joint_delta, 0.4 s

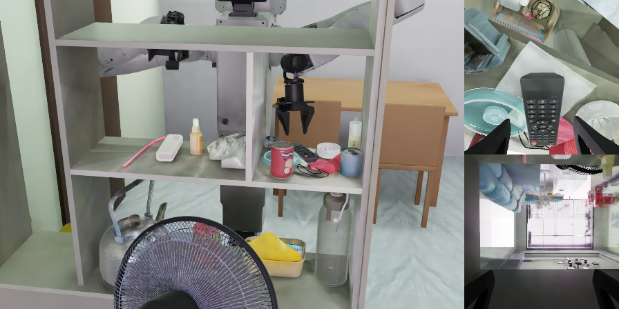R joints -48 -70 18 155 42 27 91, 396 -214 660, 92 3 -38, -3 100 0, 89. L joints -39 127 39 -126 2 -1 66, 482 218 468, 26 10 -96, -43 90 -3, 57. Camera 2165 284 1066, -92 -14 -37, -16 99 0

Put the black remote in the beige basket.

L480529460512486509455501
